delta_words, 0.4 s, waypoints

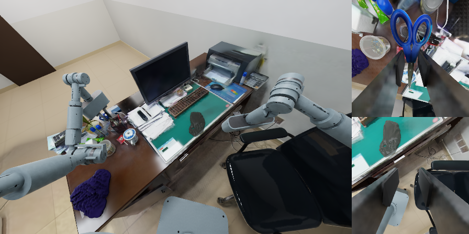R 215 535 297, -4 94 33, 99 0 12, 36. L -525 590 465, 0 100 1, 42 -1 91, 25. Base. Head 14 54. Camera 777, -9 80 59, 99 12 0

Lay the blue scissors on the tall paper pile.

R close 1 L right 97 down 17 away 73 tipaway 1 cw 27 close 25 B500500499
